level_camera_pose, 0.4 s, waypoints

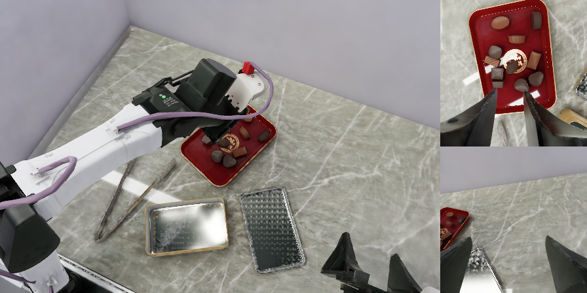R 251 541 42, 37 0 93, 92 18 -36, 89. L 1 611 324, 46 78 43, 59 9 -80, 34. Camera 773, -1 92 40, 100 1 0
R563635260537500593592518464089 L500653331546578543559509420034

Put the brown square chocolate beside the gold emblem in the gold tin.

L514677329538591517535503406030
